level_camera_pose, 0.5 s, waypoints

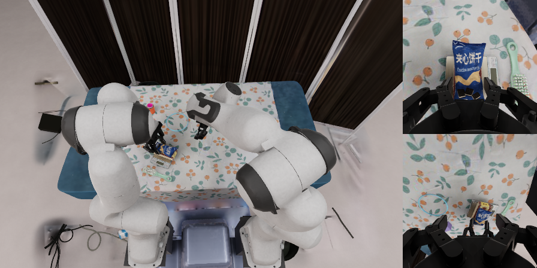R -21 930 602, -42 91 4, -9 0 -100, 85. L -214 1071 583, 40 90 -18, -38 -2 -92, 55. Camera 1137, 0 85 53, 100 0 0
R495733400458591504491500400085 L447768396540590482462498408055

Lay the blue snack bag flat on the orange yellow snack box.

R495733401458591504491500400085 L446769396539590483461500408015
